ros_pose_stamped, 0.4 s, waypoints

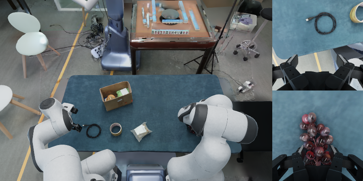R 368 -379 26, 0 1 -100, 31 -95 -1, 51. L 229 431 249, 0 1 -100, -22 -97 -1, 85. Camera -101 7 1182, 56 4 -83, 3 -100 -2
right_pose: {position: {x: 0.3675, y: -0.3793, z: 0.0265}, orientation: {x: -0.987, y: -0.158, z: -0.001, w: 0.003}}
right_gripper: {position: 0.0513}
left_pose: {position: {x: 0.2292, y: 0.4308, z: 0.2486}, orientation: {x: -0.994, y: 0.113, z: 0.001, w: 0.004}}
left_gripper: {position: 0.0846}

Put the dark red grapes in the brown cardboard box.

right_pose: {position: {x: 0.3681, y: -0.3798, z: 0.0293}, orientation: {x: -0.987, y: -0.159, z: -0.001, w: 0.002}}
right_gripper: {position: 0.0113}
left_pose: {position: {x: 0.2292, y: 0.4308, z: 0.2486}, orientation: {x: -0.994, y: 0.112, z: 0.000, w: 0.003}}
left_gripper: {position: 0.0847}
